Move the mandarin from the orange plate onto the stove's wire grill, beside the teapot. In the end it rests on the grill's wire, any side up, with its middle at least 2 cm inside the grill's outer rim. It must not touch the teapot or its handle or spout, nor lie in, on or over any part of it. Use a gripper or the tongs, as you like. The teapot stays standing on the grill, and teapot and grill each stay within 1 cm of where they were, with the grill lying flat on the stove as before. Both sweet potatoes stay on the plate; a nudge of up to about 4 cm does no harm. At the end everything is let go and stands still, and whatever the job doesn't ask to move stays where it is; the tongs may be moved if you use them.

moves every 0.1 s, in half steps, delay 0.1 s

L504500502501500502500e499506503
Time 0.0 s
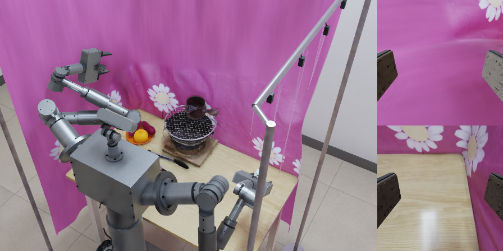C544 R579902580543563565584498446078e513916473 L404829699551538577478592469078e438850623

R498504501 L511500510504502510500e495522510
R500504500 L520502518504504518500e489540521
L536508525502508527500e483560529
L551522530502510534500e475578532
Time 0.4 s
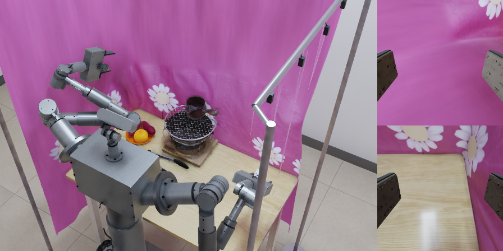C544 R579902580543563565584498446078e513916473 L408829701550541576469591471078e437856626

L564540531502514541500e464596529
L576568528496518547500e451606528
L585602523491520550500e441614522
L586638513486522553500e427620512
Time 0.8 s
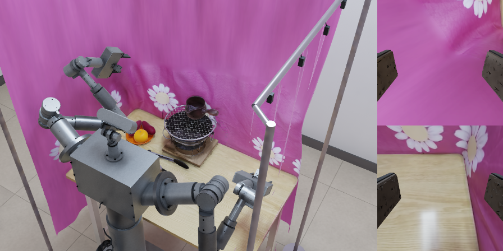C544 R579902580543563565584498446078e513916473 L421836706545553572445580476078e431871631

L577672499481524556500e418618504
L562700486474526556500e411610493
L542718469468524555500e406600485
L520724452466522551500e406590478
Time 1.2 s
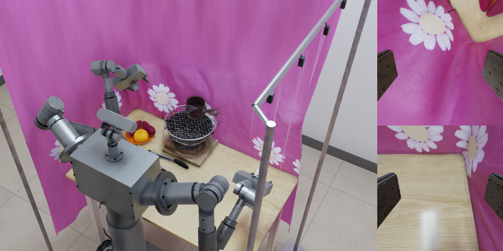C544 R579902580543563565584498446078e513916473 L439875705529580553413545480078e413897631

L498716440467518546500e408578469
L479694435469514540500e417564469
L470662436472512534500e431548472
L472620447478510525500e448532476
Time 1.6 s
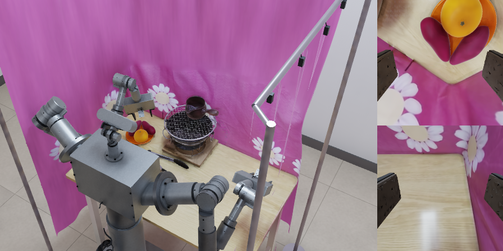C544 R579902580543563565584498446078e513916473 L439916692506595530402511485078e396912626

L479572466486506516500e469518484
L490528487494502506500e486508492
L498508497
hold
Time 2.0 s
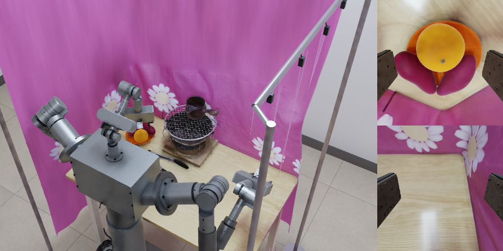C544 R579902580543563565584498446078e513916473 L436929687498598521401501487078e390916624

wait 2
L498518501504502500500
L497534502508504502500
L493558507514506503500
L494574513518508503500e429530473
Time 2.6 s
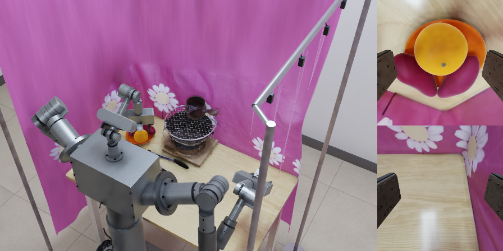C544 R579902580543563565584498446078e513916473 L436933687498597526401501490078e386918621

L494568513510504501500e441522492
L492554514
L496536512
L498526508
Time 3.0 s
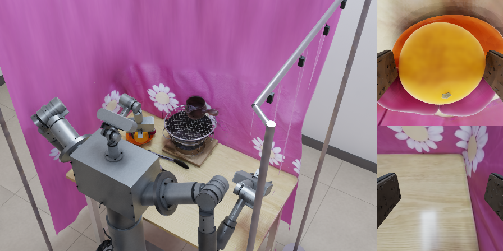C544 R579902580543563565584498446078e513916473 L436945690499595532400501492078e377921618

L499512503
L498504501e492502510
Le493502511
hold
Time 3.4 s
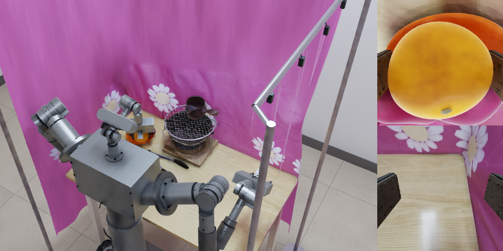C544 R579902580543563565584498446078e513916473 L435948691499595532400501492078e376922618

hold
hold
L499502498500500500495
L499500498500500500495
L500500500500500500492
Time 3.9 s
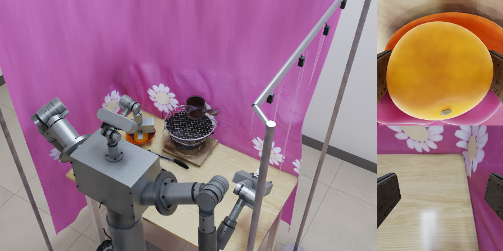C544 R579902580543563565584498446078e513916473 L435948691499595532400501492076e375922618

L500500500500500500492
L500500500500500500492
L500500500500500500492
L500500500500500500495
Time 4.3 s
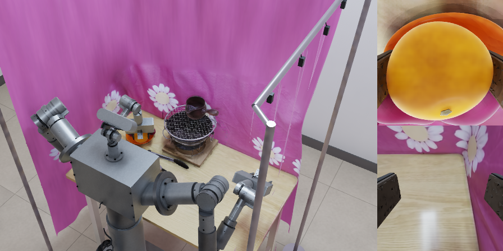C544 R579902580543563565584498446078e513916473 L435948691499595532400501492072e375922618

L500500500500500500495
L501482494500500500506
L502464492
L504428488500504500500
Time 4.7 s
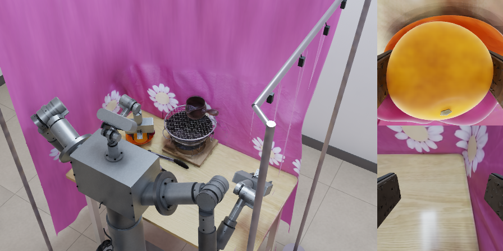C544 R579902580543563565584498446078e513916473 L435946690498595531400501492072e376921619

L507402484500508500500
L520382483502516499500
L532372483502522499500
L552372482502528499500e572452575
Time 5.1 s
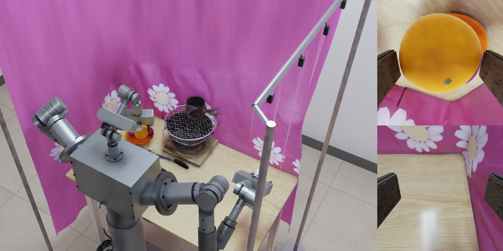C544 R579902580543563565584498446078e513916473 L437925686501595531400500501071e385917627

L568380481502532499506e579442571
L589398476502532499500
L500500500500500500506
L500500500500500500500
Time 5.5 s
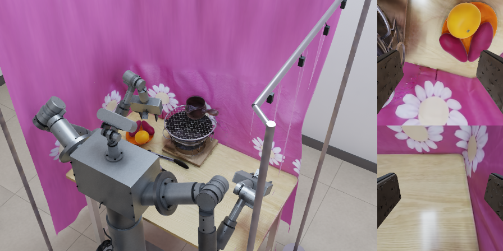C544 R579902580543563565584498446078e513916473 L449905682507595531402500520067e398908639

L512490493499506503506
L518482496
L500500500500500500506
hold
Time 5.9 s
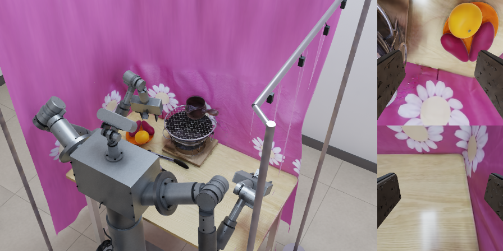C544 R579902580543563565584498446078e513916473 L450905682507595532402500521063e398908639

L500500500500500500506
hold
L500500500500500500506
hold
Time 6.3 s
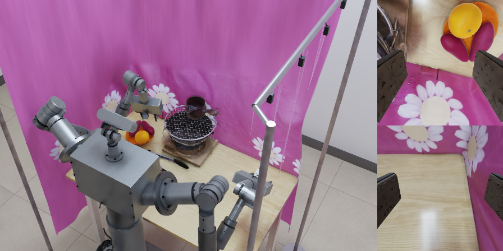C544 R579902580543563565584498446078e513916473 L450905682507595532402500521060e398908639

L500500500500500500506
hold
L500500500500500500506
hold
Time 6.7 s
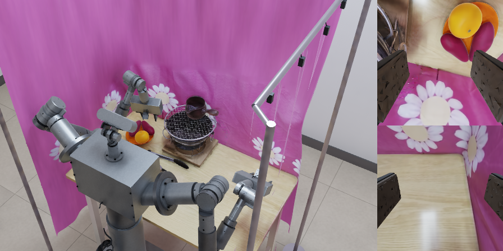C544 R579902580543563565584498446078e513916473 L450905682507595532402500521056e398908639

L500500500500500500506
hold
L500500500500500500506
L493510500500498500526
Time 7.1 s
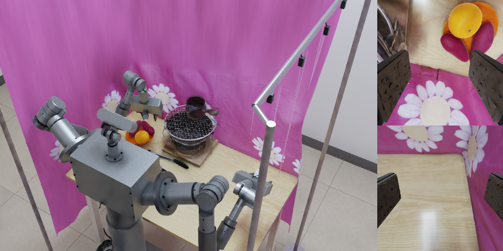C544 R579902580543563565584498446078e513916473 L450905682507595532402500521052e398908638

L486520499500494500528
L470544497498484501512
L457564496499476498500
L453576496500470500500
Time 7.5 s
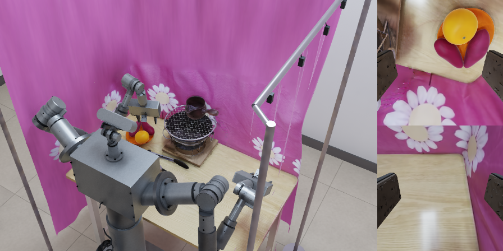C544 R579902580543563565584498446078e513916473 L446911682505595531401501512078e394911635

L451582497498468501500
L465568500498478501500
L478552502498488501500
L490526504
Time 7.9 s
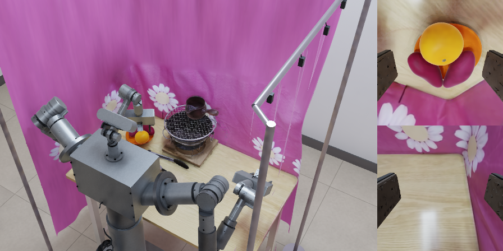C544 R579902580543563565584498446078e513916473 L438925682499595531400500494078e385918626

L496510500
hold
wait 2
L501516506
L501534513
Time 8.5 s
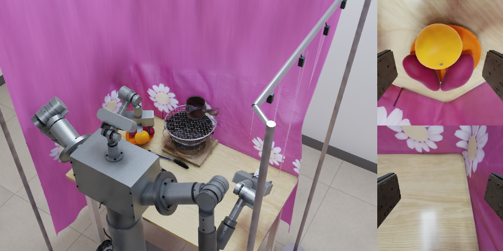C544 R579902580543563565584498446078e513916473 L437928682498595531400501492078e383919623

L498558520
L498574523
L495568519
L498554515e472508501
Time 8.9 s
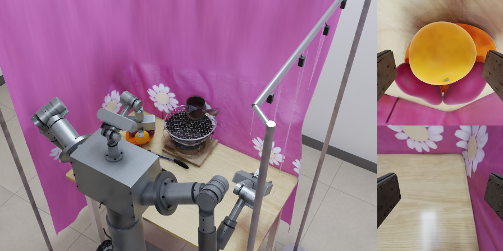C544 R579902580543563565584498446078e513916473 L437940686498595532400501493078e379921621

L497538511e478506506
L496526509
L498514504
hold
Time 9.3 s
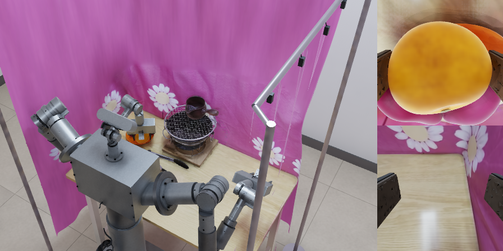C544 R579902580543563565584498446078e513916473 L437947689498595531400501492078e375922621

hold
hold
L502500499500500500495
L500500500500500500495
L500498500500500500492
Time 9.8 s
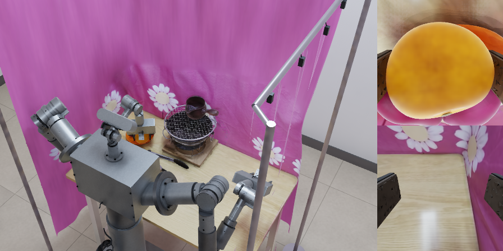C544 R579902580543563565584498446078e513916473 L437948689498595531400501492076e375922620

L500500500500500500492
L500500500500500500492
L500500500500500500492
L500500500500500500495
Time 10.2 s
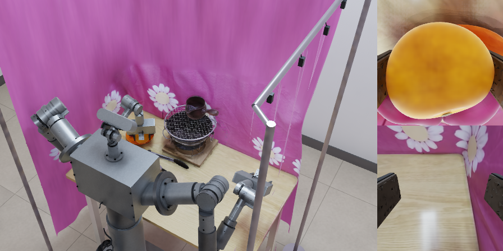C544 R579902580543563565584498446078e513916473 L437948689498595531400501492072e375922620

L500500500500500500495
L500500500500500500506
hold
hold
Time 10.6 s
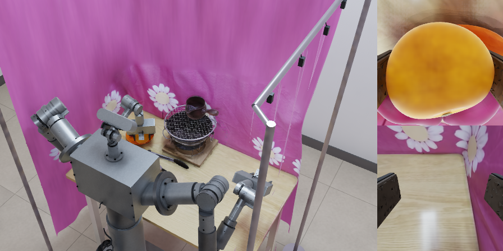C544 R579902580543563565584498446078e513916473 L437948689498595531400501492072e375922620

hold
L501482497
L500464493
L503430486500502500500
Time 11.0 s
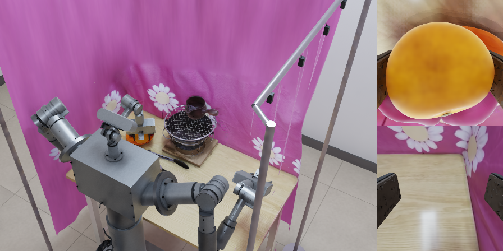C544 R579902580543563565584498446078e513916473 L437946688498595531400500492072e376921622

L507404481500506500500
L520384483502516499500
L528374485502524499500
L547374485501528497500
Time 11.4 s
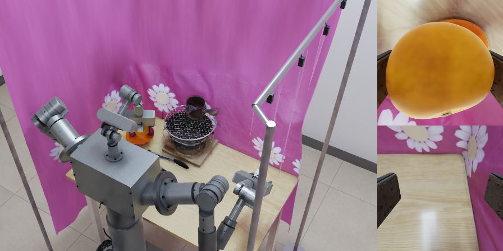C544 R579902580543563565584498446078e513916473 L438929684499595530400500498072e382919628

L563378485501530497500
L586394480502532499500
L600412476502534499500
L616442471502532499500
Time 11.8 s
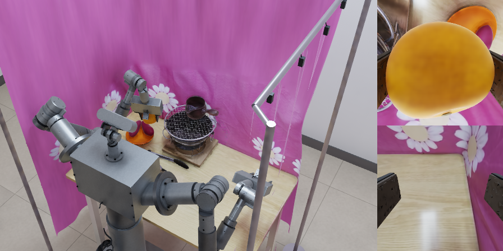C544 R579902580543563565584498446078e513916473 L453903680507595530403500523072e400906640

L626464467502528499500
L620494466500522500500
L613514466500516500500
L582530473500508500500
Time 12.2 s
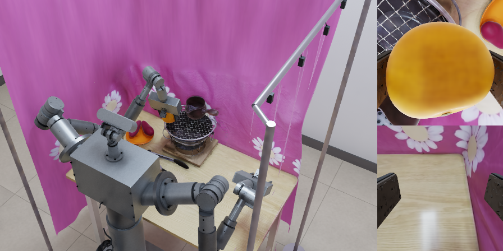C544 R579902580543563565584498446078e513916473 L477898674513595529408500540072e412896639

L556534480
L529532489
L511526495
L502514499e490506511
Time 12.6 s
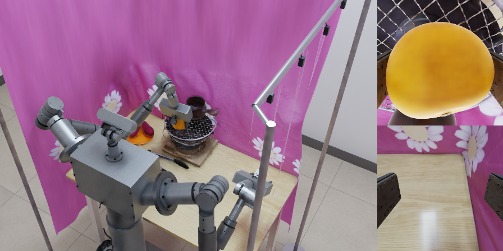C544 R579902580543563565584498446078e513916473 L488904670514595528410500543072e415895635

Le494502513
hold
hold
hold
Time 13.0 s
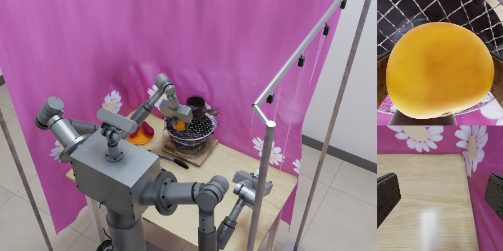C544 R579902580543563565584498446078e513916473 L488905670514595528410501543072e414896636

L500500500500500500514
L500500500500500500507
hold
hold
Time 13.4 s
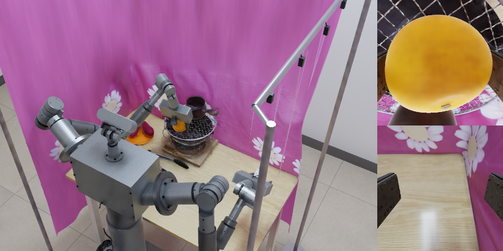C544 R579902580543563565584498446078e513916473 L488905670514595528410501543078e414896636

hold
hold
L500488496
L498478492
L494454487
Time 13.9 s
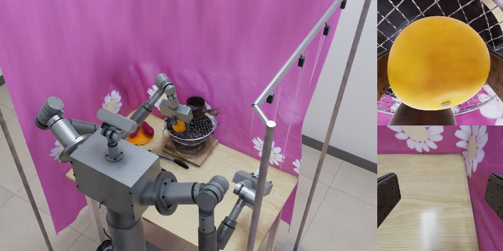C544 R579902580543563565584498446078e513916473 L488905670513595528410500543078e414896636

L492438484
L493430481
L493430481e522462524
L496446486e516470523
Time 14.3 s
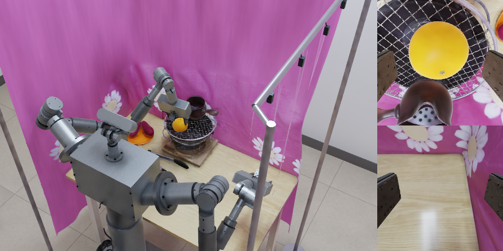C544 R579902580543563565584498446078e513916473 L486892666513595528409500542078e419890638

L498462492
L497480495
L499494498
hold
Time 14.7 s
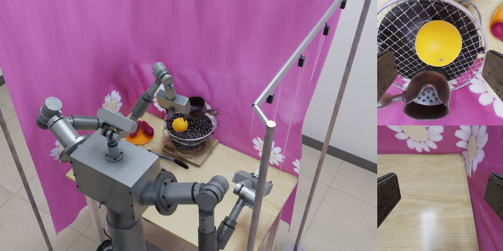C544 R579902580543563565584498446078e513916473 L485886664513595528410500543078e421885640

hold
hold
hold
hold
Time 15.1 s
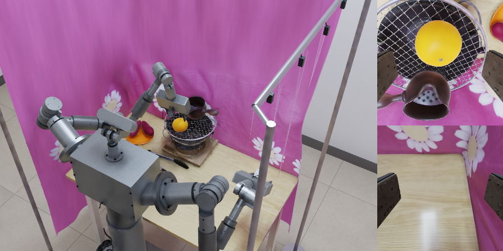C544 R579902580543563565584498446078e513916473 L485886664513595528410500543078e421885640

hold
hold
hold
hold
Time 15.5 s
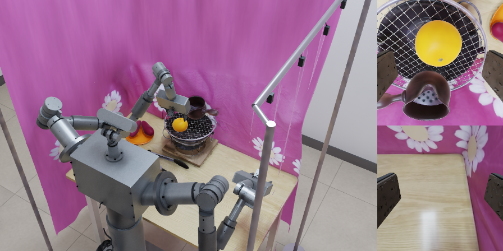C544 R579902580543563565584498446078e513916473 L485886664513595528410500543078e421885640

hold
hold
hold
hold
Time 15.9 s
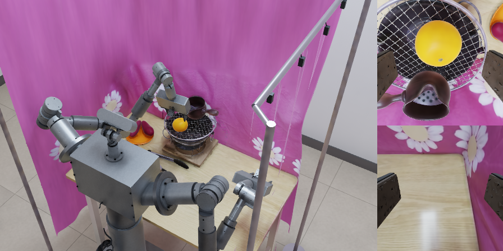C544 R579902580543563565584498446078e513916473 L485886664513595528410500543078e421885640

done
